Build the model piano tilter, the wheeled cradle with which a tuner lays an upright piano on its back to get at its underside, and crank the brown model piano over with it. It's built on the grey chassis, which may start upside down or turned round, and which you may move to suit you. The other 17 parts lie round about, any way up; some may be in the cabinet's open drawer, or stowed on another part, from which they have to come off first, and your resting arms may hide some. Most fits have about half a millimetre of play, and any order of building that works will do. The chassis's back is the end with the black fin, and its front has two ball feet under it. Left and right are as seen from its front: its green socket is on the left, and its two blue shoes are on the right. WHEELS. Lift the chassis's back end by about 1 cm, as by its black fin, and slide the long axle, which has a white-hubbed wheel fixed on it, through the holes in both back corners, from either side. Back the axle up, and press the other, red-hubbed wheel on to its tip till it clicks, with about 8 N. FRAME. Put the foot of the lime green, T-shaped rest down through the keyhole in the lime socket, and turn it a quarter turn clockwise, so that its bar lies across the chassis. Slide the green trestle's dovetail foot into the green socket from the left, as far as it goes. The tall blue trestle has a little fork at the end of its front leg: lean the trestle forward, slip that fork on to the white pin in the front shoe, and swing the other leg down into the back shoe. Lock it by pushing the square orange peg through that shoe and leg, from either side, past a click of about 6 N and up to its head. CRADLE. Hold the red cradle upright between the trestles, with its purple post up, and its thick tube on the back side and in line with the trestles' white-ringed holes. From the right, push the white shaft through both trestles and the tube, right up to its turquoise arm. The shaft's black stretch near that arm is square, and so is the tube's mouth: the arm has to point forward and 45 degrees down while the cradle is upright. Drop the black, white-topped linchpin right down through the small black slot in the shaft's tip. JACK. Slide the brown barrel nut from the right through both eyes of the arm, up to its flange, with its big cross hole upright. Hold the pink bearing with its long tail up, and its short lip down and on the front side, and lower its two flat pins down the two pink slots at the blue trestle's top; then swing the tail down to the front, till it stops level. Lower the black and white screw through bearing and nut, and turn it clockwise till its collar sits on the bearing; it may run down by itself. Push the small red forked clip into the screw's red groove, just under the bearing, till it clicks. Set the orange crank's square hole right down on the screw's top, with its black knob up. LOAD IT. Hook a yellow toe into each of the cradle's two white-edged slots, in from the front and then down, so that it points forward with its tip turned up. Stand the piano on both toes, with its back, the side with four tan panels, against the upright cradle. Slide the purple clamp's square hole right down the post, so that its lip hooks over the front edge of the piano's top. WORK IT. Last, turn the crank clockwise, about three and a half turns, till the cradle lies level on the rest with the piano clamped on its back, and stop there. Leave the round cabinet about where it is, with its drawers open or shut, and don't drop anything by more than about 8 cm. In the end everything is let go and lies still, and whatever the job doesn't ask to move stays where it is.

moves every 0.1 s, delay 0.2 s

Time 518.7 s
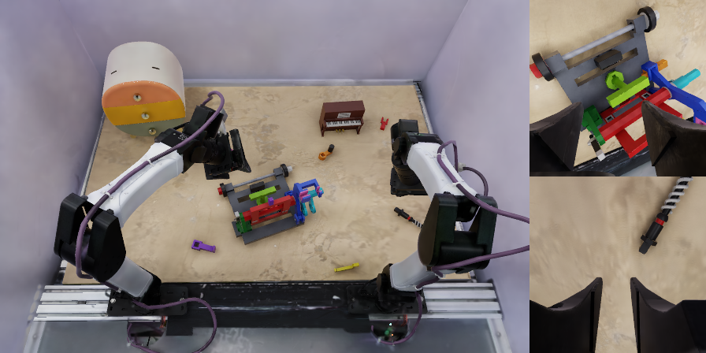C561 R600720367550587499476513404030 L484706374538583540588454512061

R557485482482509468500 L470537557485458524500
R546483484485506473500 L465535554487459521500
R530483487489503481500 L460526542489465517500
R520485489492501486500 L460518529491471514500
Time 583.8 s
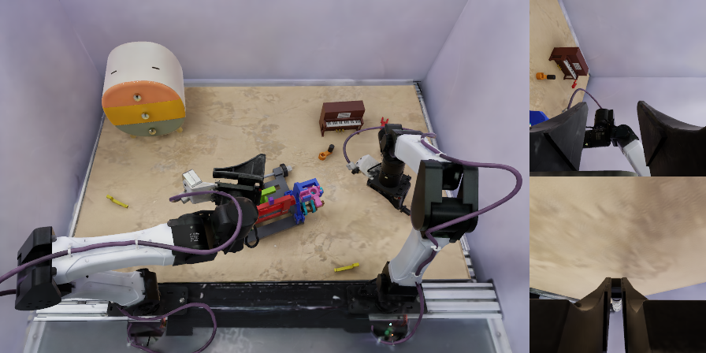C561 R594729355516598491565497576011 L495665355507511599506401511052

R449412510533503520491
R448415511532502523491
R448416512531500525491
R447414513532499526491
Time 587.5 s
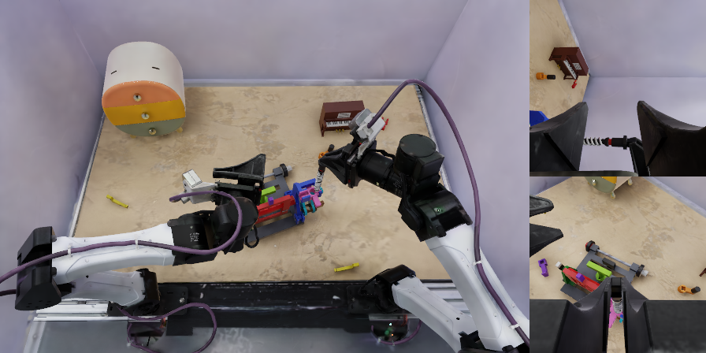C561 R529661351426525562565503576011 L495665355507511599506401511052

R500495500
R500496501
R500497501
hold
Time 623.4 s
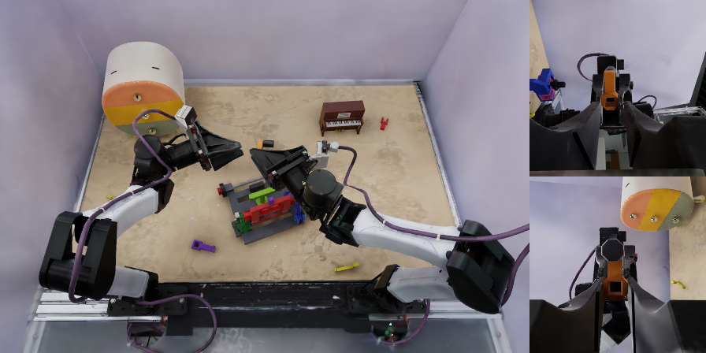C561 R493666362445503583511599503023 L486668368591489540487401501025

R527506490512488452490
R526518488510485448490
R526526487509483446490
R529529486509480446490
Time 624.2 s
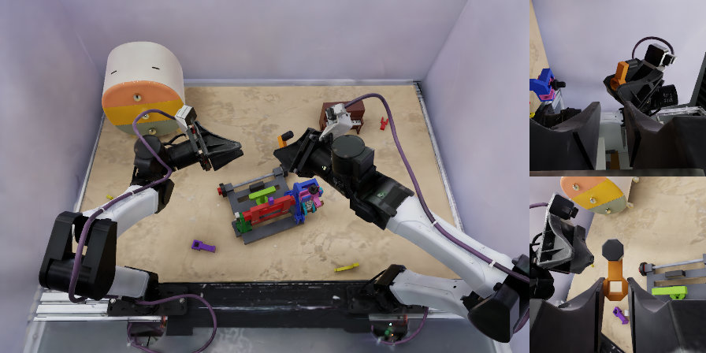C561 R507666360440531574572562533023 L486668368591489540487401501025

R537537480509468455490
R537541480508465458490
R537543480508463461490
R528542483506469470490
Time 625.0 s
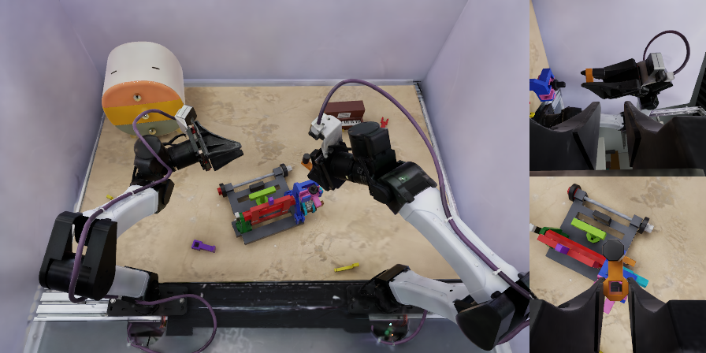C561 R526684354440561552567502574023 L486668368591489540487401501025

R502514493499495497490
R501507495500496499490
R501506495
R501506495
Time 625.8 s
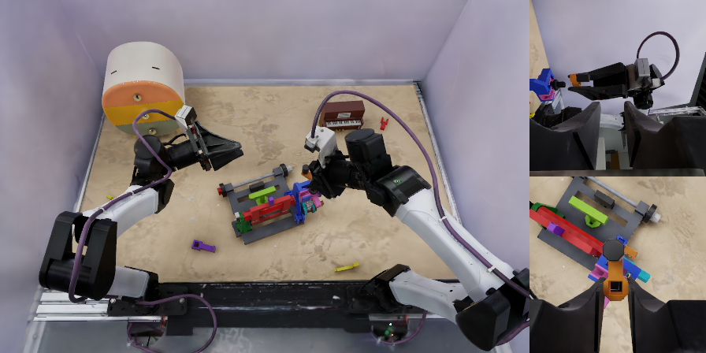C561 R527690351440565547561500579023 L486668368591489540487401501025

hold
hold
hold
hold
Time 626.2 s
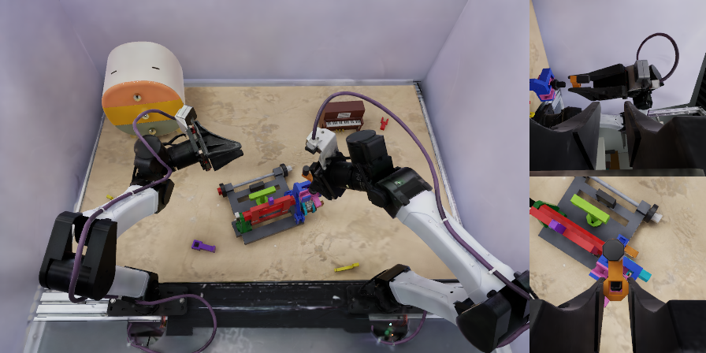C561 R528690351439565546560499580023 L486668368591489540487401501025

R500504500499501500490
R500507499
R499509499498502500490
R498508500499503501490
R497506502500503502490
R497503502500503502490
R498500503501503501490
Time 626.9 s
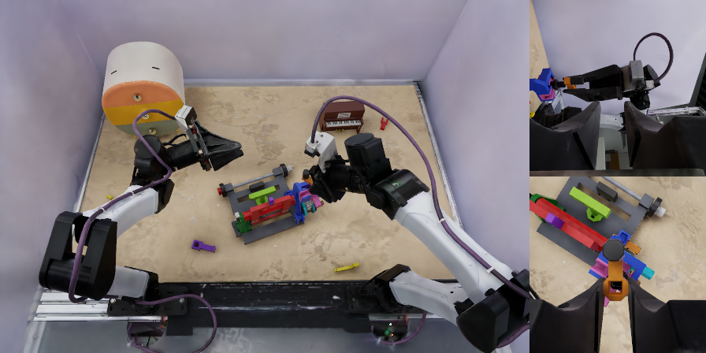C561 R528694350440566545561501580023 L486668368591489540487401501025

R498498503501503501490
R499498502
R499498502
R499498502
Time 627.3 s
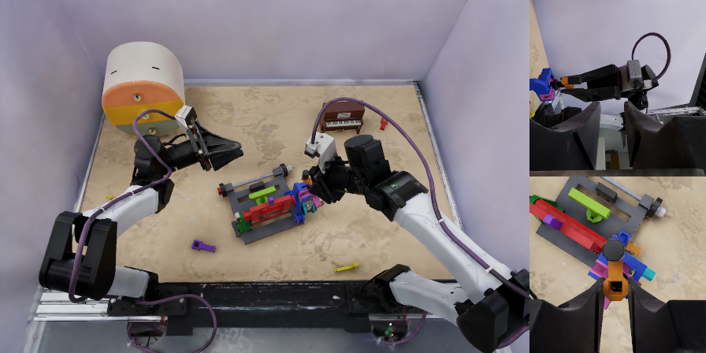C561 R528694350440566546561501579023 L486668368591489540487401501025

R499498502
R499499501
hold
hold
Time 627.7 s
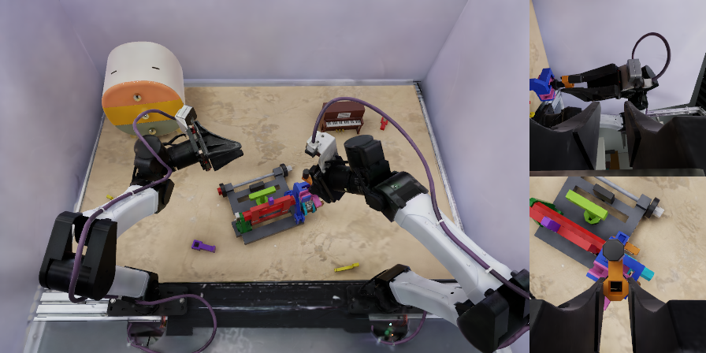C561 R528694351441565547563501578023 L486668368591489540487401501025

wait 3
R500501500
R500503500
R500505500
R500506500
R500505500
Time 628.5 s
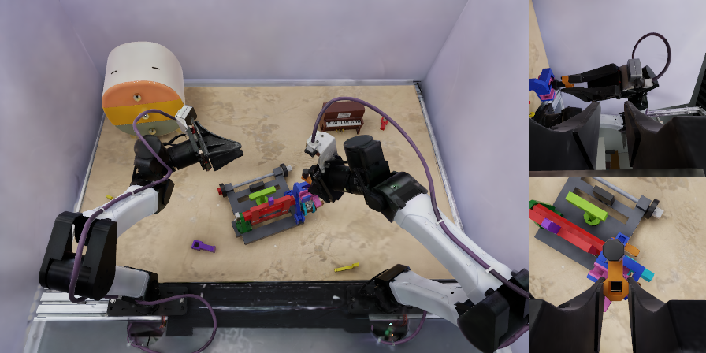C561 R527694351441565547563501578023 L486668368591489540487401501025

R500504500
R500503500
hold
hold
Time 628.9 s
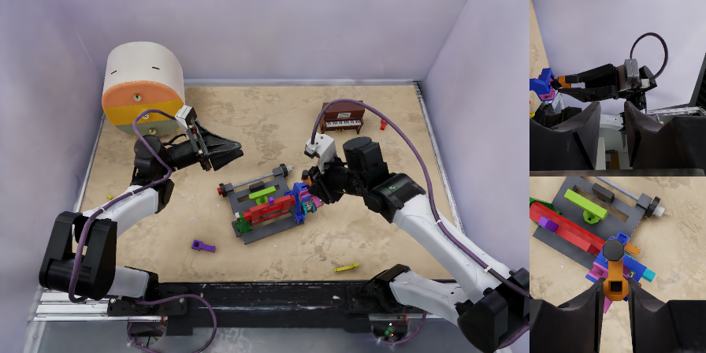C561 R528696351441565547563501578023 L486668368591489540487401501025

hold
R500504500
R500507501
R500507500
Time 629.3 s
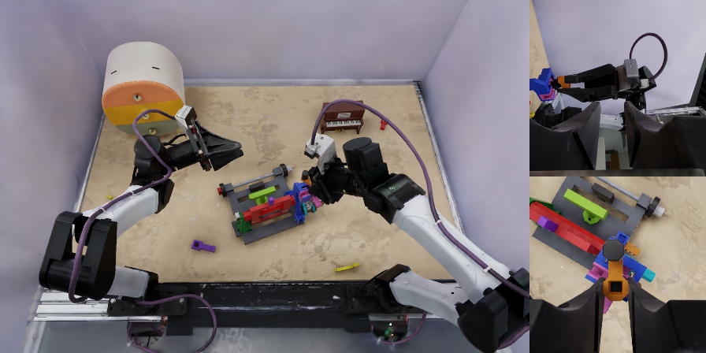C561 R527696351441565548563501578023 L486668368591489540487401501025

R500510501
R500513501
R501514501
R500500500500500500490
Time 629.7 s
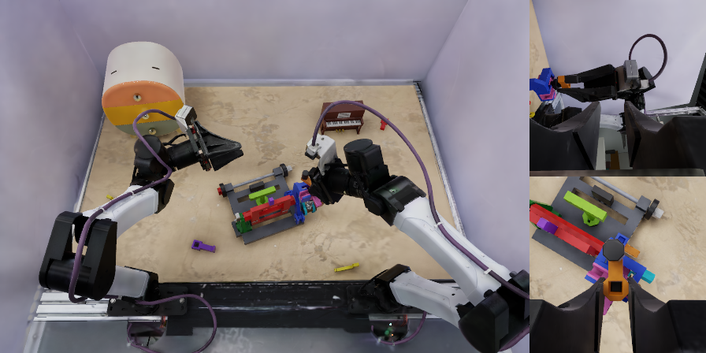C561 R527696351440563549563500578023 L486668368591489540487401501025

hold
hold
hold
R501503500
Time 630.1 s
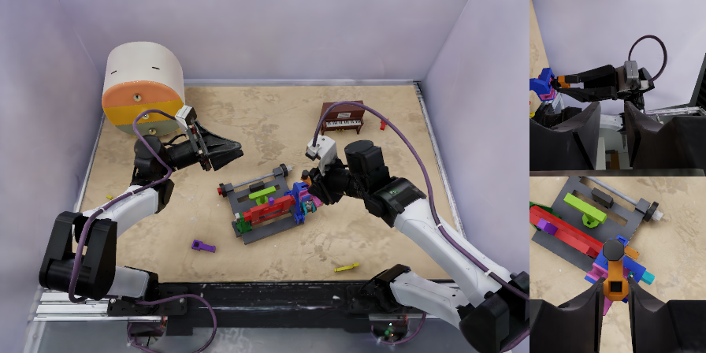C561 R527696351439562549563500578023 L486668368591489540487401501025

R501505501
R501507501
R502509501
R502511501
R502513501
R502513501
R502513500
R502513500
R502513500
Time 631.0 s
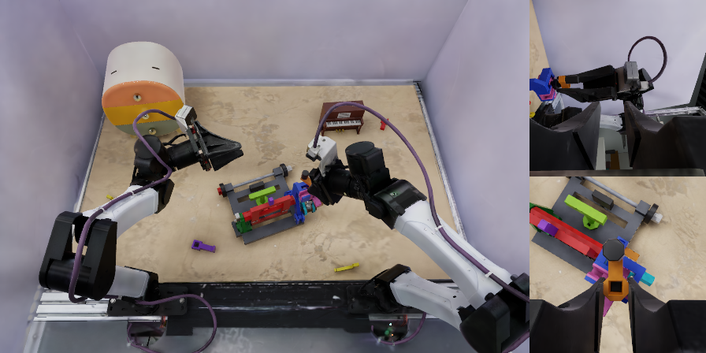C561 R527696351439561550563499578023 L486668368591489540487401501025

R502513501
R503513501
R503513501
R502513501
R502510500
R503506499
R504502499
R504498499
R504498499
R504498499
R503498500
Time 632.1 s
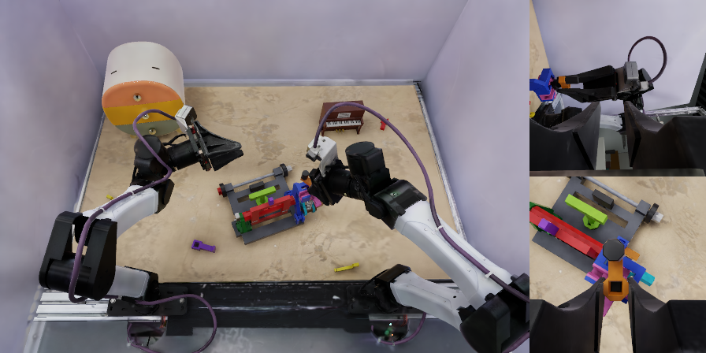C561 R527696351439561550563500578023 L486668368591489540487401501025

R502498500
R502498500
R502498500
R502499501
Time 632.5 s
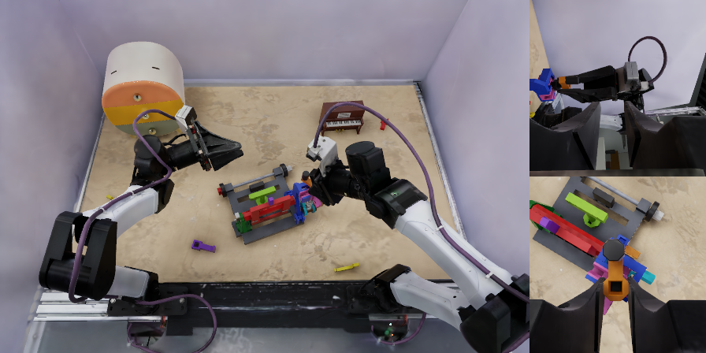C561 R527696351439562549563500578023 L486668368591489540487401501025

hold
hold
hold
hold
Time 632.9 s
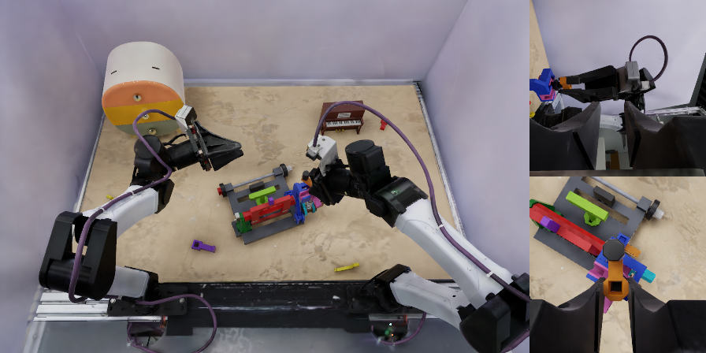C561 R528695350440563549563500578023 L486668368591489540487401501025

hold
hold
hold
hold
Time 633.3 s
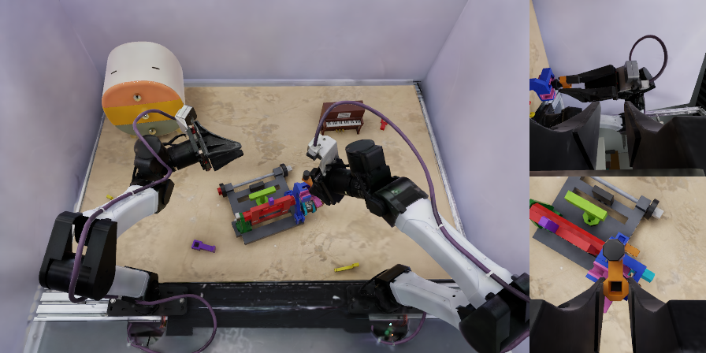C561 R528696351440563549563500578023 L486668368591489540487401501025

R499501500
R499502500
R499503500
R499504500
R499504500
R499504500
R499504500
R499504500
R499503500
R499504500
R499503500
R499502500
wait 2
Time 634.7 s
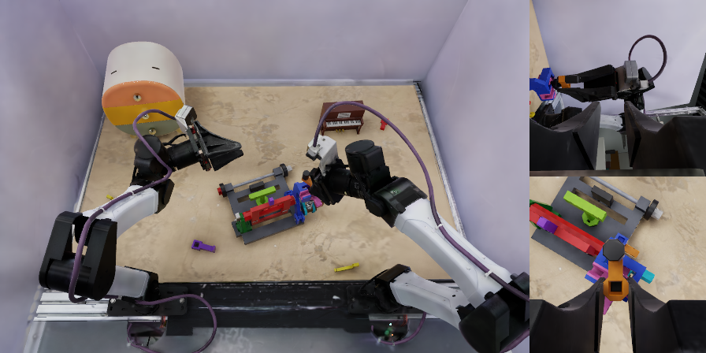C561 R528696351440563549563500578023 L486668368591489540487401501025

hold
hold
R500502499
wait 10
R501501499500500500514
R501501499500500500507
R501501499500500500506
R500497501
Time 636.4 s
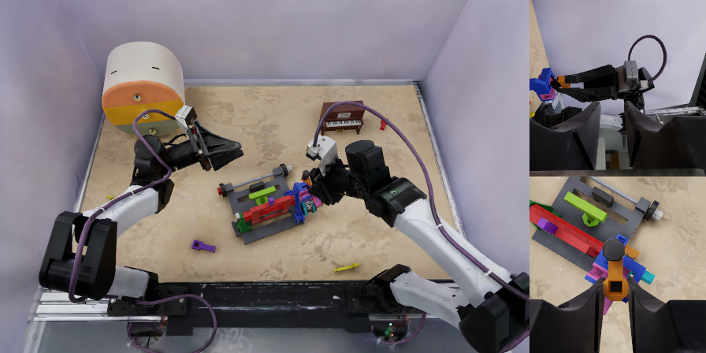C561 R528697351439563549563500578027 L486668368591489540487401501025

R499495501
R499495501
R499495502
R500495502
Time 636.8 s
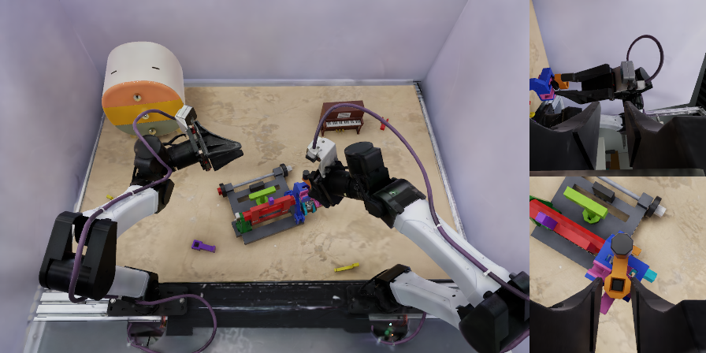C561 R528698350440564548563501578029 L486668368591489540487401501025

R500495502
R499495501
R499495501
R500495501
R500495502
R500495501
R500495501
R500496501
R500496501
R500497501
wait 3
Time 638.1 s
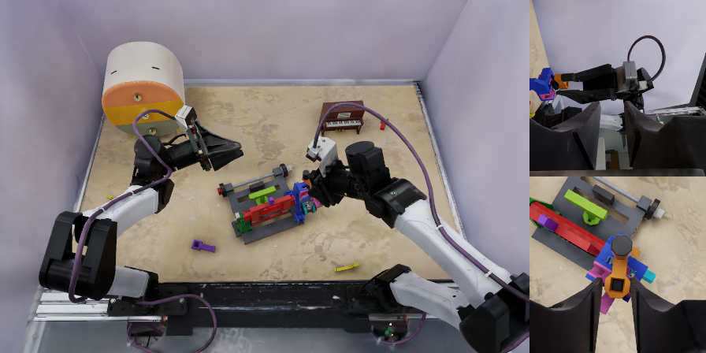C561 R528697351439563549563500578029 L486668368591489540487401501025

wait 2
R500500500500502500500
R500499499500503500500
R500498500500506500500
R501496500499509500500
R500495500499509500500
R500495500499509500500
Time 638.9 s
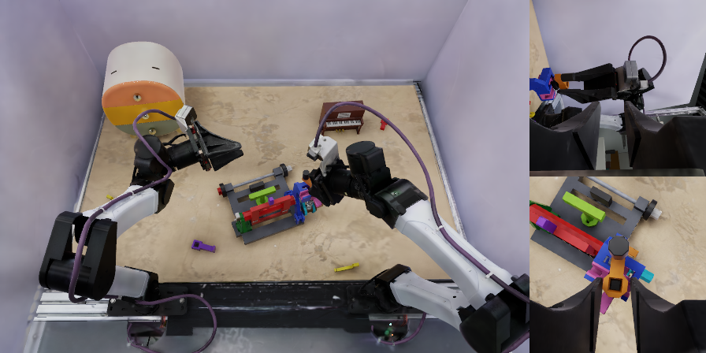C561 R528696351440562551565500576029 L486668368591489540487401501025

R501496500499508500500
R501498499499508500500
R501500498498506500500
R501500498498504500500
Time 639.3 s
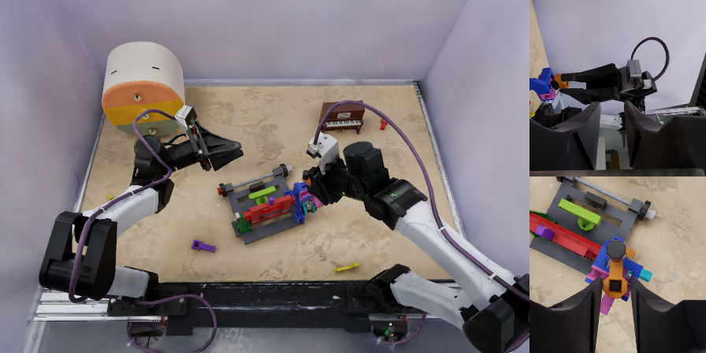C561 R528694352444562555569499572029 L486668368591489540487401501025

hold
hold
hold
hold
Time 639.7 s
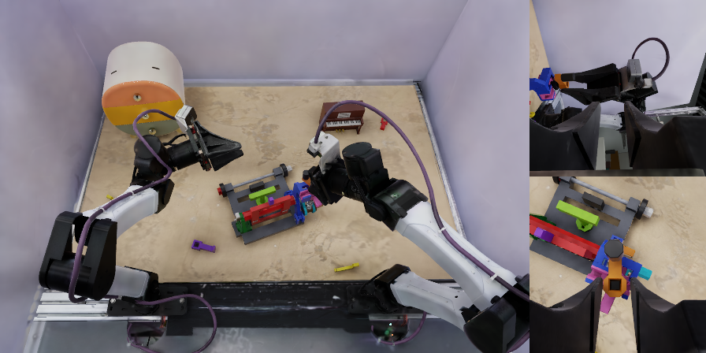C561 R528694352446562556572500570029 L486668368591489540487401501025

R499501499500500499471
R499500500500500500471
R500500500501500500479
R500500501500500500479
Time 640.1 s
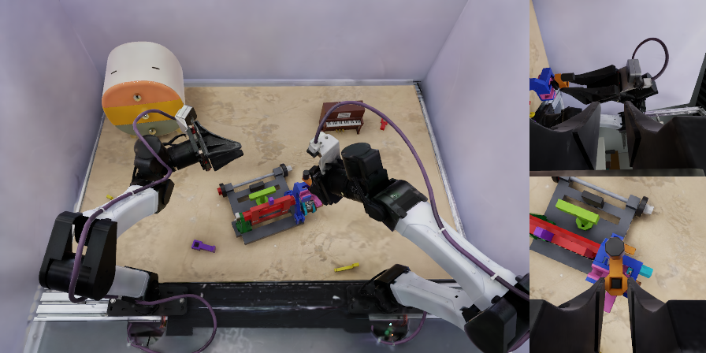C561 R528694351447563556573500569022 L486668368591489540487401501025

R500500501500500500479
hold
R500501501
R500503501
R500504501
R500506501
R500507501
R500509501
R500509501
R500509501
R500508501
R500508501
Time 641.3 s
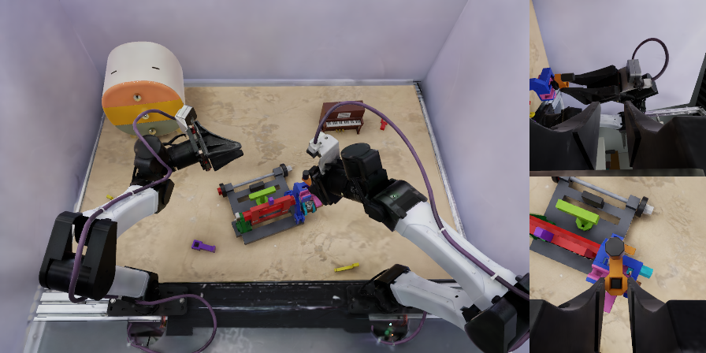C561 R528694351447563556573500569023 L486668368591489540487401501025

R500508500
R500507500
R500506500
R500505500
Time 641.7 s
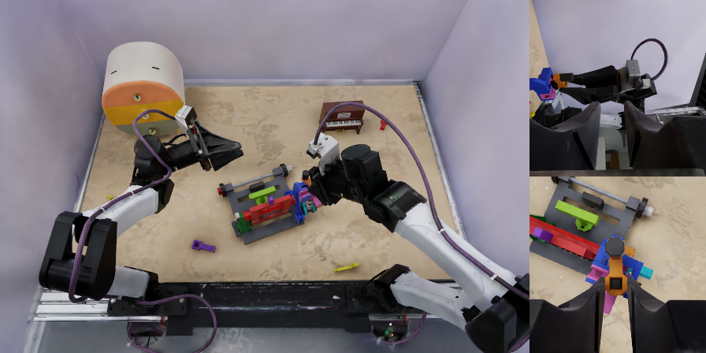C561 R527695351446562557573500569023 L486668368591489540487401501025

R501505500
R500504500
R501504500
R500504499
R501503500
R501502499502500502490
R502501499506500506490
R503504497504500505490
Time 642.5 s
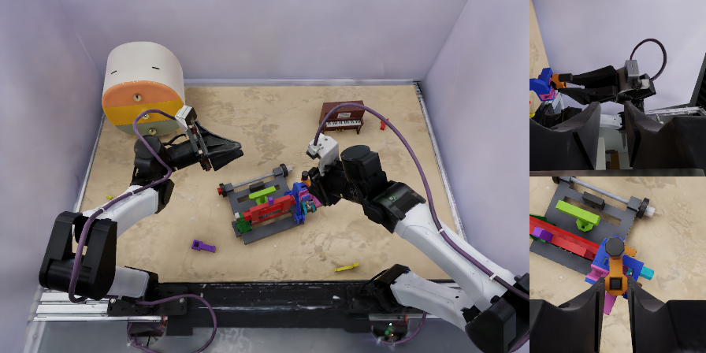C561 R527695351445562557572500569023 L486668368591489540487401501025

R504507496501500502490
R504509497
R505510496496500498490
R506513495495501497490
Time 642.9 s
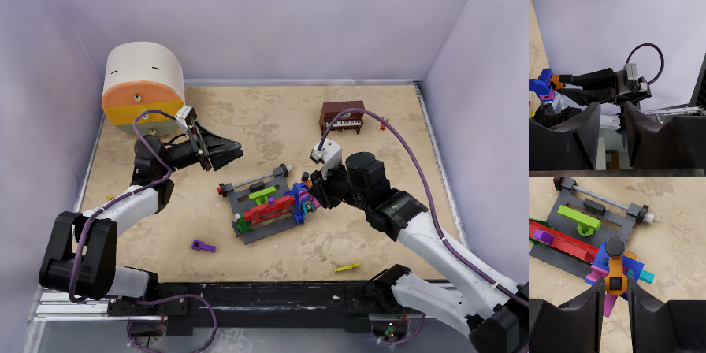C561 R527696351443556560572500569023 L486668368591489540487401501025

R507516494494501496490
R508518493493501495490
R508519492493501495490
R507518492493500496490
R508517492493500496490
R507518492493500496490
R508518492493501496490
R508518492493501496490
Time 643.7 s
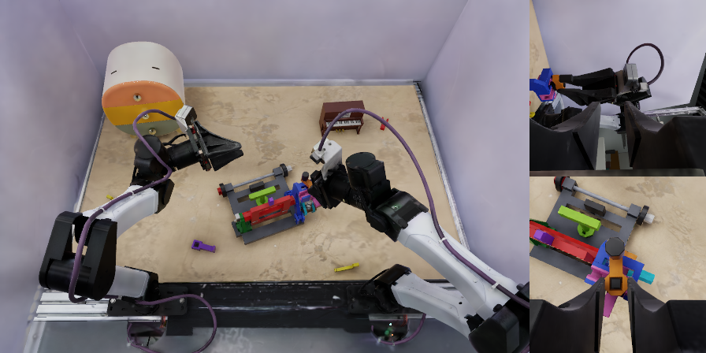C561 R527696351442556560572500570023 L486668368591489540487401501025

R508518492493501495490
R508518492493501495490
R507518492493500495490
R507517492494500496490
R503509495495500496490
R498500497497500497490
R499501497497500497515
R500499498498500497515
R501499498498500497514
R501496497
